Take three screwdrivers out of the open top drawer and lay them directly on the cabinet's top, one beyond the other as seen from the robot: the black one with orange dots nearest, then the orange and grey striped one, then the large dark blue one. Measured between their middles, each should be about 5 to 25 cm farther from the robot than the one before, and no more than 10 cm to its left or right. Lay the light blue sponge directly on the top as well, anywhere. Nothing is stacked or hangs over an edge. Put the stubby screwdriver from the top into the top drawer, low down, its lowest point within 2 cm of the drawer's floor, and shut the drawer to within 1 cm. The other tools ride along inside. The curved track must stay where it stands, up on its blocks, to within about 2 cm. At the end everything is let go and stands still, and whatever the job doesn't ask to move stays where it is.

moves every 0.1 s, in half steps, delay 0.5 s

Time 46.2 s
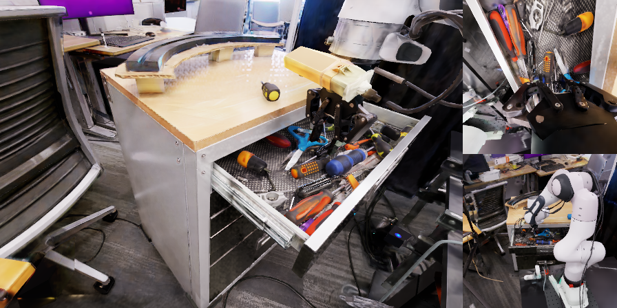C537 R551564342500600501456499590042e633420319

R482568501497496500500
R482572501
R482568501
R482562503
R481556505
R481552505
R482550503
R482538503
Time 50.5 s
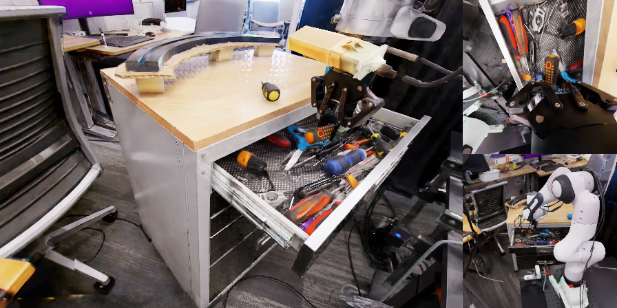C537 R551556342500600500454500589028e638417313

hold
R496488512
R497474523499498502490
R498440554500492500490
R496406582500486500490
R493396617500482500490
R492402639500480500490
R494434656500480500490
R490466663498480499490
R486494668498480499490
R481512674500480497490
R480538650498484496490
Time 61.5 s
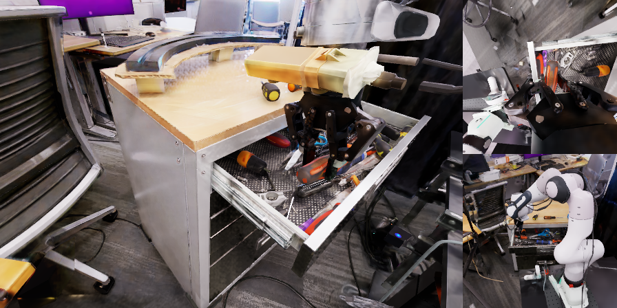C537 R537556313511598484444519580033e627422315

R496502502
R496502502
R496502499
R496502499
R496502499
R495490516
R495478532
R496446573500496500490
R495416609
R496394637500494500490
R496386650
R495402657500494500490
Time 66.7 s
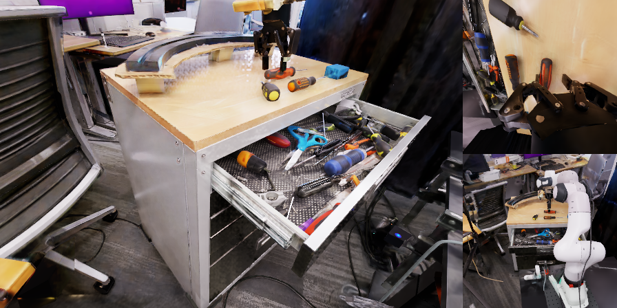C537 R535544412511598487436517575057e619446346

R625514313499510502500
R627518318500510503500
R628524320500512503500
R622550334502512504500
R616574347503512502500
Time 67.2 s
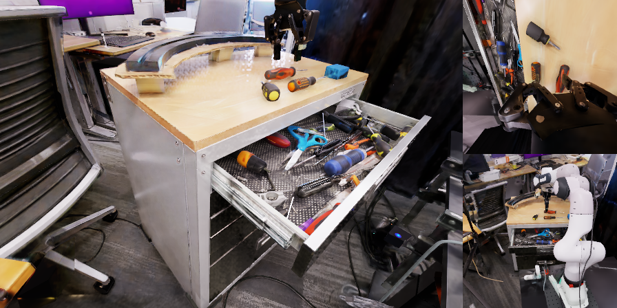C537 R541537391512598487438518576057e627431335

R601604373503512502500
R586624395503512502500
R565608424500512503500
R548586446500510503500
R531550468499506502500
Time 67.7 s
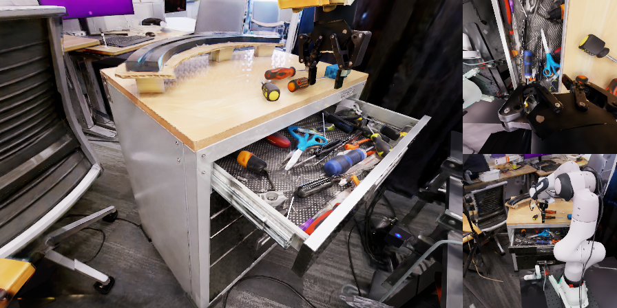C537 R557544362511598486441517579057e637419320

R518524481
R513510487
R513504490
R513504490
R513504490
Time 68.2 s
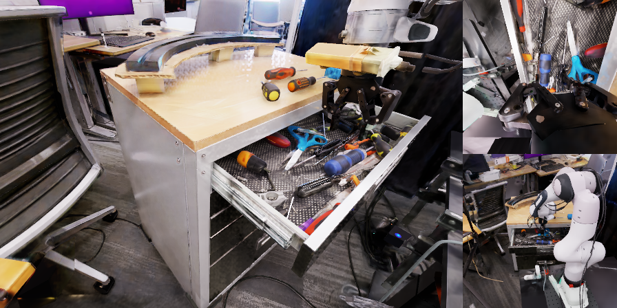C537 R567563349509599487445516582057e639417316

R513502490
R509500492
R505498494
R502494497
R503494500
R503494500
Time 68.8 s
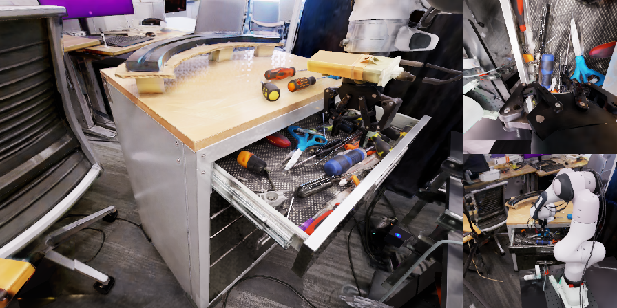C537 R567564348509599487445516582057e638418317

R502496501
hold
hold
hold
hold
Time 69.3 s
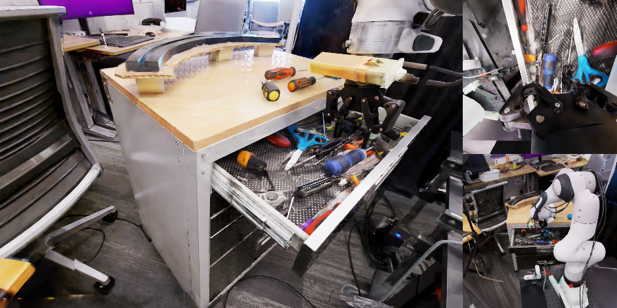C537 R568564347509599487446516582057e638418317

R499520502
R495540503
R495558503
R492572504
R496574505
R499572504
R499566504
R499560502
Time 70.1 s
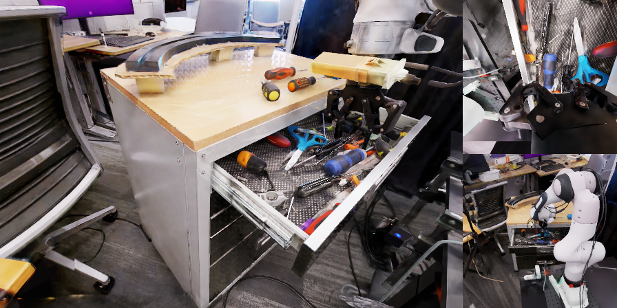C537 R568566346508599487446515582057e637418318

R496546502
R495532503
R493520505504500498460
R494514508504500498460
R494512508504498498460
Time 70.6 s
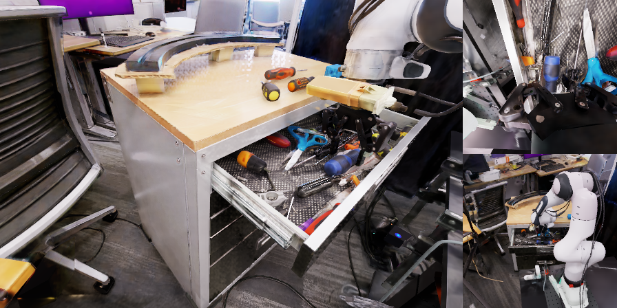C537 R569576346508599485446516582057e633422324

R493512505501498498460
R496512502501498498461
R496510502498500499461
R496510502498500499461
R496510502
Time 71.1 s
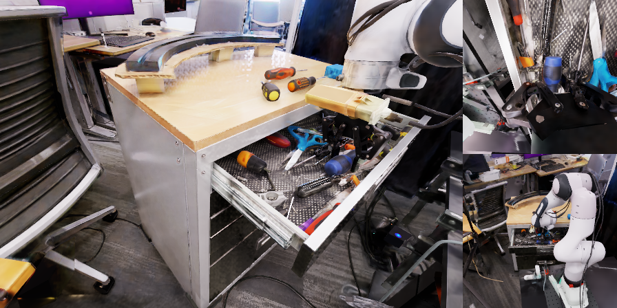C537 R569579346508599487446515583040e631423326

R499496502
R499482502
R502456501
R503432502
R506390499
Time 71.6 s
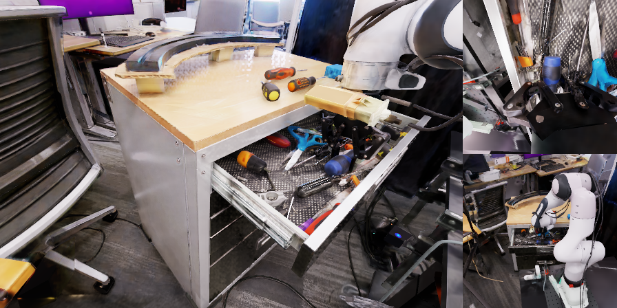C537 R568579346508599488445515582040e632422324

R508358496
R512360494
R517378495
R519418492
R520452491
R522476489
R522486489493498499490
R516488492
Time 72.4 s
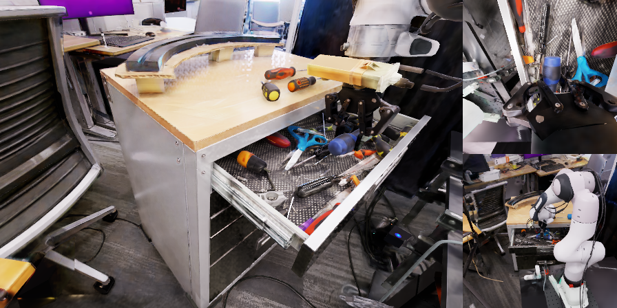C537 R567560347508599489446514583040e639417315

R511490496
R504490498
R501494498
hold
hold
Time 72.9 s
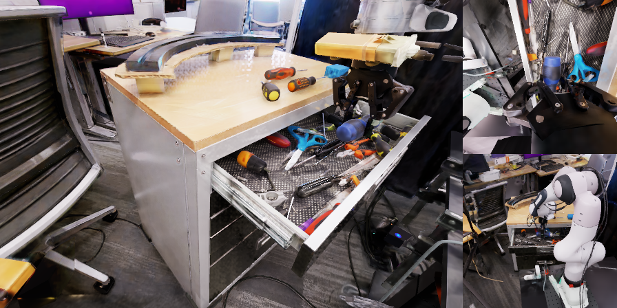C537 R569556346509599487446516583040e643415311

hold
hold
hold
hold
hold
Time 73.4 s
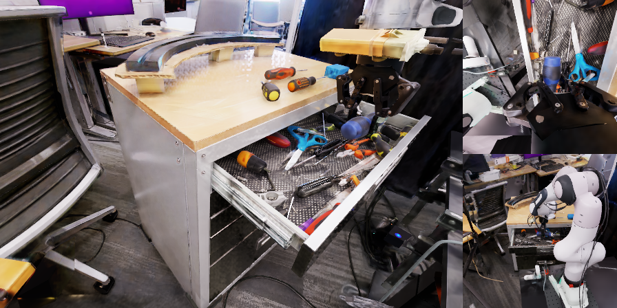C537 R570555346508599487445516582040e644414309

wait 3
R491488511
R485474522502500501490
R467436551503498502490
R455402576506494502490
R438386607508492503490
R430384626509492505490
R422414643509490502490
R415446652507490501490
R405484662506490499490
R398510667506492499490
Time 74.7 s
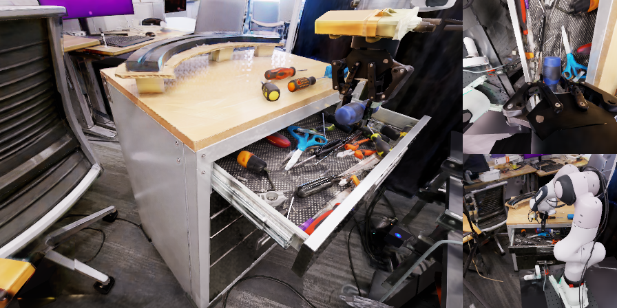C537 R564545354506599488444514582040e644415310

R394522671506492499490
R390524673504492501490
R390522673504490501490
R389518675506490499490
R390522671507492501490
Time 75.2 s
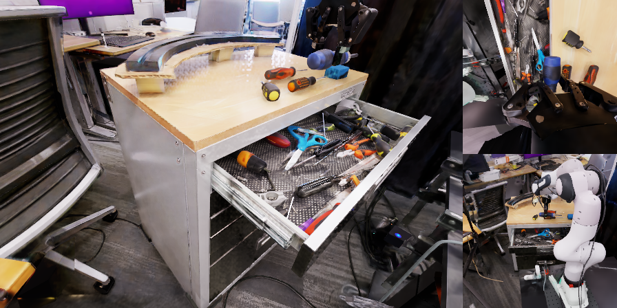C537 R551530380502600494440506580040e640419320

R389528665507492501490
R412558624507494498490
R432584589507496498490
R455588551507498495490
R469580529507498495490
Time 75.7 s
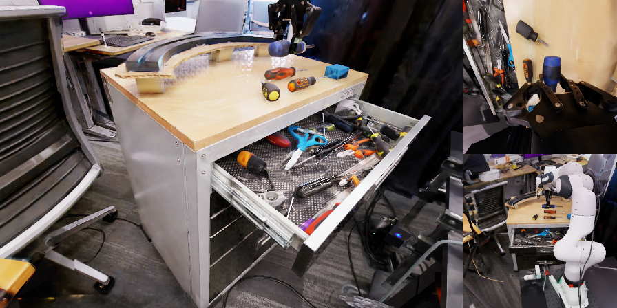C537 R534532409499600497436502577040e627434339

R478558518508498496490
R482540516510498497490
R485524516510498497490
R485514516511498499490
R483510518511498499525
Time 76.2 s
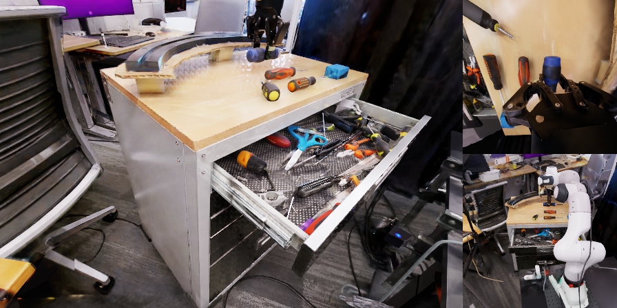C537 R526544423499600496435502576040e618450350

R483510518511498499525
R485510516510498497525
R485512516510498497517
R486514512508498499508
R488512508e485510493
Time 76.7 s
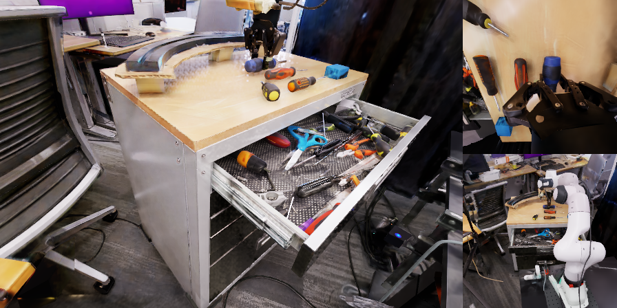C537 R525548423499600496435503576040e616454351

R495508506
R499502502
hold
R500496497
R501498496
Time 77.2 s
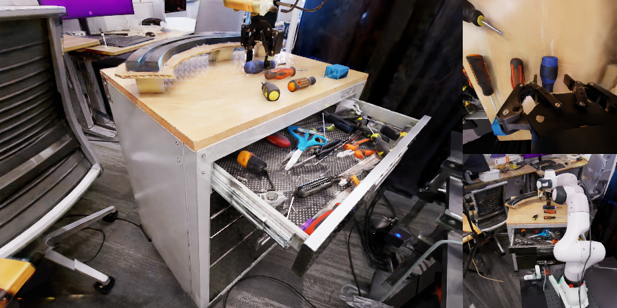C537 R524549424500600500433500575065e615455351

R501498496
R501500496
R501498496
hold
hold
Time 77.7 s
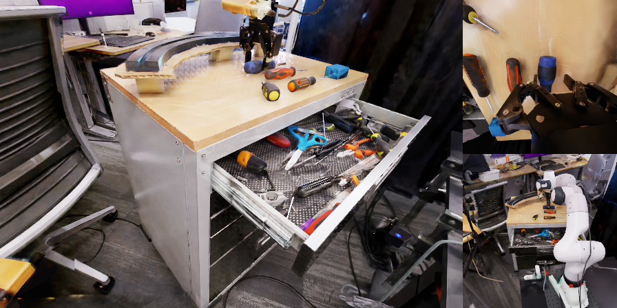C537 R523549425501600501434500575065e614456350

hold
R505480497
R507460495
R510422475498492499500
R517392452498484499500
R523410398497452498490
R527438347497424495490
R534474312498404493493
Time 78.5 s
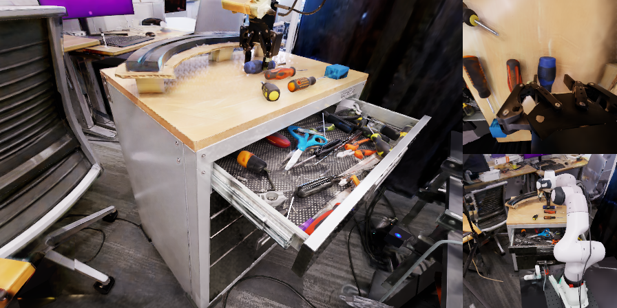C537 R523548425499600501434499575065e615454349

R538494301499396494500
R545506308502396497500
R550508318505396497500
R551522369508410496500
R549532416508424496500
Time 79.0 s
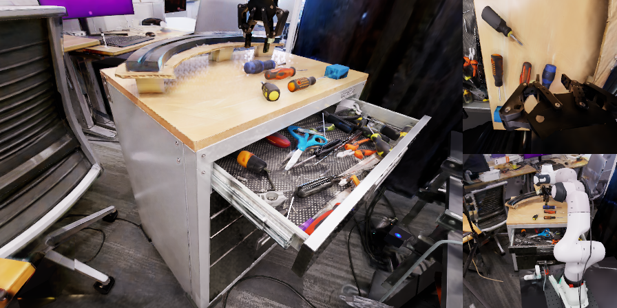C537 R520534409498600499415499552054e619443343

R541528464507450498500
R533520491507470498500
R525508504506484499500
R518500504506490499500
R514496501506492499500
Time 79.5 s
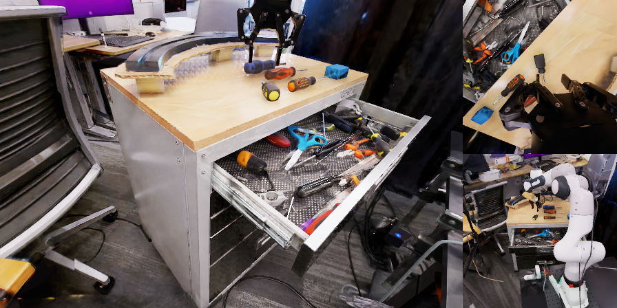C537 R522536377499600497400499495054e625431333

R514494498506494499500
R511496499506496499500
R510496500
R507498501
hold
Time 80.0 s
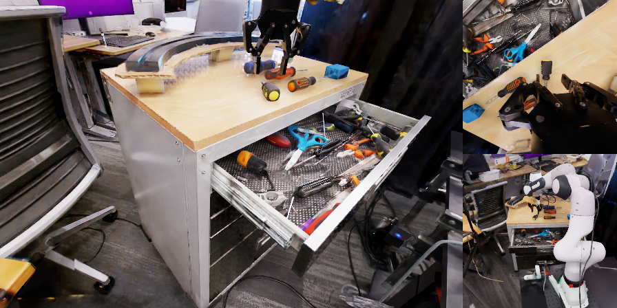C537 R524539376500600498401499484054e627429332

hold
hold
R497502500
R497502500
R497502500
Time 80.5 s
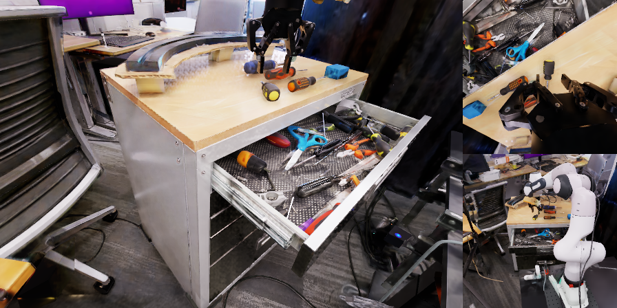C537 R526538376500600500402500482054e628428331

R497502500
R497502500
R497502500
R497502500
R494512495
R490524490
R490536490
R492544488
R492546491
R495546493
R495542496
R496540499
R496528499
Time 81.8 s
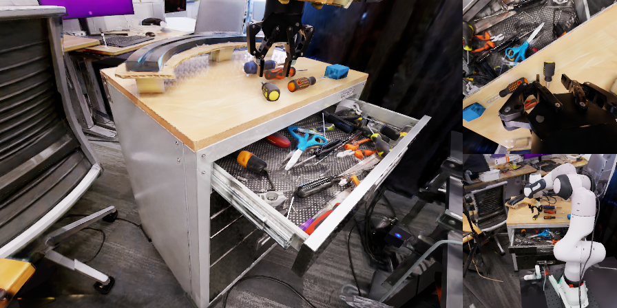C537 R526542375500600500402500482054e627428332

R497518500
R496510502501500498460
R496506502501500498460
R496506502501500498460
R496506502501500498460
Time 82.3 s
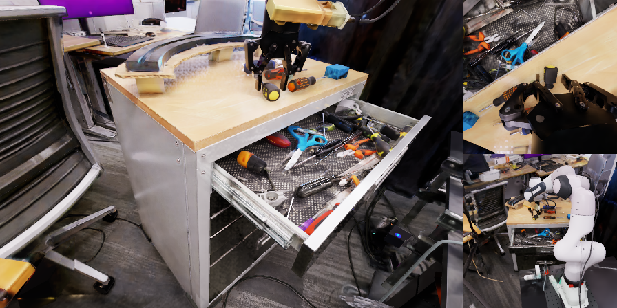C537 R526549374499600499402499482054e626430334

R496504502501500498469
R496504502501500498470
R499504502500500500471
R499504502500500500471
R503490500
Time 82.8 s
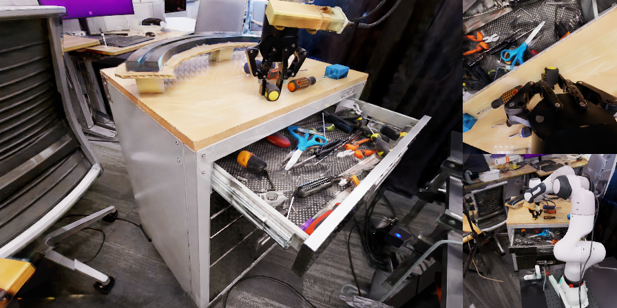C537 R526549374500600500402500482030e625431334

R504476498
R508452496
R509428495
R513414493
R517410488
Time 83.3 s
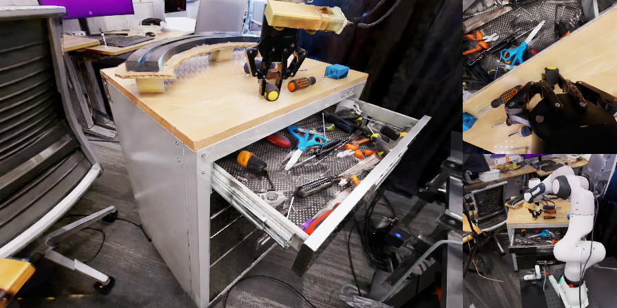C537 R526549374500600500402500482030e625430333

R517430485494500498490
R515452484492500497490
R514472486492498497490
R513482487491498498490
R513484487491498498490
R513484487491498498490
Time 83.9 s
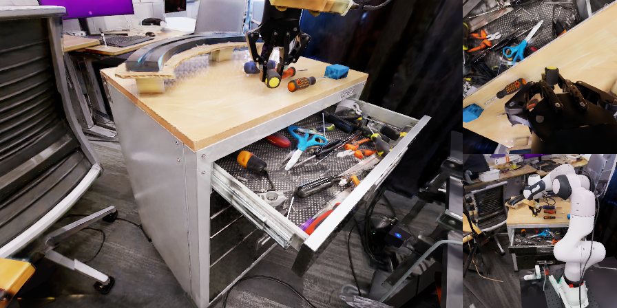C537 R525540375499600503402499483030e627428331

R510482490494498498490
R507484495
R502488497
R501496498
hold
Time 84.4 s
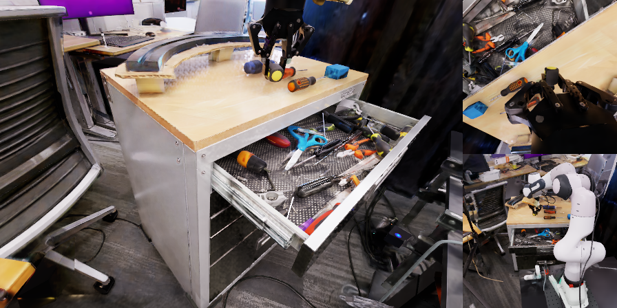C537 R526538374500600501401500483030e628427329

hold
hold
hold
hold
hold
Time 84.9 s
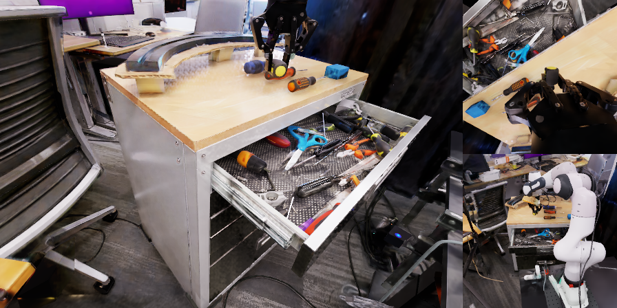C537 R527536373500600500402500482030e629426329

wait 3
R513506487500496500490
R524508476500492500490
R558512444500482500490
R587512416500474503490
R613510396503466505490
R632508385506464505490
R640524389509460505490
R639542396512458504490
R608586428511458506490
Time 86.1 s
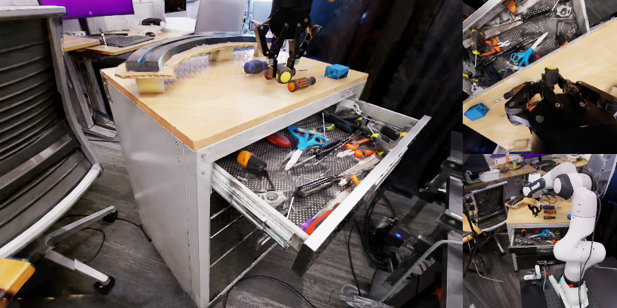C537 R532539367502600497403501475030e632424326

R576622459511456506490
R542638485508466506490
R517642498503474505490
R498626503501484506490
R488612503501494506490
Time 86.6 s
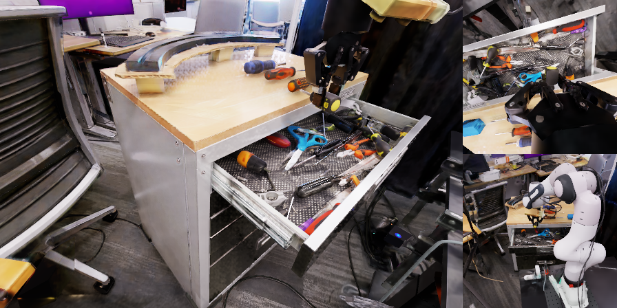C537 R552546346502600496413500450030e640417314

R483586499
R477562497
R474544500
R473534502503500505490
R478522503503500505490
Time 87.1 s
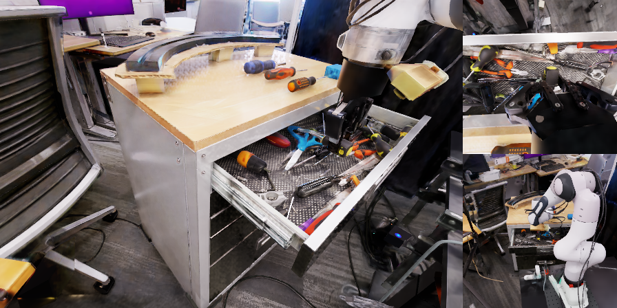C537 R560570344502600499423501437031e636420321

R479514501503500505490
R482516501503502505516
R482516501503502505516
R482516501502502504516
R482514501502500504509
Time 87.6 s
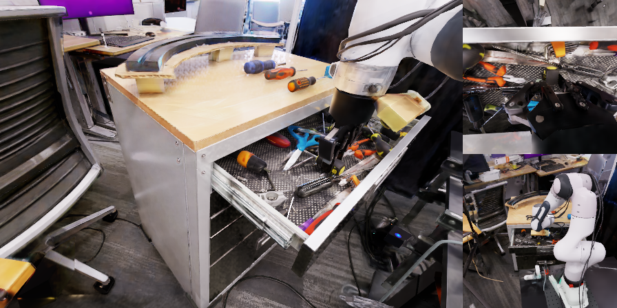C537 R560578344502600499423501436031e630425328

R484508500
R490502500
R494498501
R497496500
hold
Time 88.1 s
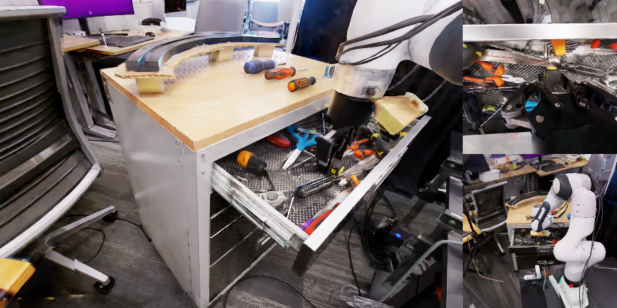C537 R559580344501600499423500436047e629426328

hold
hold
hold
hold
hold
